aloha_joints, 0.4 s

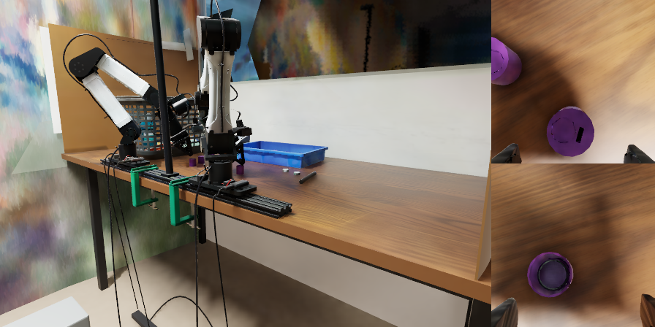R joints 55 78 32 -32 32 71, 201 -121 56, 54 -17 -82, -31 -95 -1, 61. L joints -33 57 21 -25 0 -1, 191 130 59, 41 -26 -88, -54 -84 0, 50. Camera -519 -792 242, 74 64 -20, 66 -75 0
[-0.573, 0.990, 0.366, -0.441, 0.003, -0.012, 0.51, 0.956, 1.353, 0.552, -0.560, 0.566, 1.232, 0.62]

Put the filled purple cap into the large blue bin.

[-0.573, 0.990, 0.366, -0.441, 0.003, -0.012, 0.51, 0.973, 1.399, 0.591, -0.534, 0.568, 1.280, 0.63]
